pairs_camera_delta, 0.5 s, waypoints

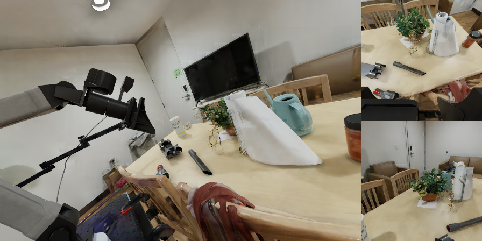R -114 37 472, 83 26 49, 51 -1 -86, 73. Camera 394, -40 -89 -22

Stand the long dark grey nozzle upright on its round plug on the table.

position x=+30 y=+4 z=+41 rotation rx=-5.0 ry=-9.4 rz=-1.4 grip=-9
